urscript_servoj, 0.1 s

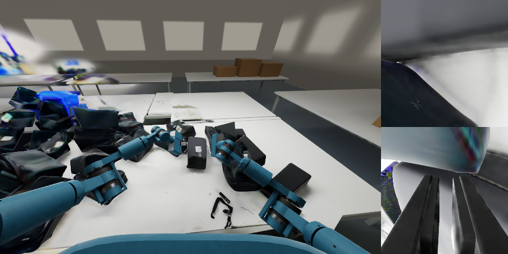R joints 144 -95 36 66 10 -69 -33, 706 -149 140, 71 14 -69, -71 10 -70, 6. L joints -140 -98 144 -54 -38 56 52, 709 45 115, 37 -48 -80, -90 1 -43, 68. Torso joints 269. Base. Camera 56 2 744, 83 0 -56, 0 -100 0
servoj([2.5191, -1.6555, 0.6299, 1.1517, 0.1708, -1.1990, -0.5794]) # right
rq_move(233) # right
servoj([-2.4397, -1.7089, 2.5051, -0.9424, -0.6701, 0.9730, 0.9002]) # left
rq_move(13) # left
set_torso([0.269])
set_base([0.000, 0.000, 0.0000])

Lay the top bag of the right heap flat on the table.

servoj([2.5584, -1.5936, 0.6816, 1.2763, 0.2703, -1.2752, -0.6710]) # right
rq_move(235) # right
servoj([-2.4509, -1.7078, 2.4912, -1.0133, -0.6960, 1.0080, 0.8683]) # left
set_base([0.000, 0.000, 0.0010])
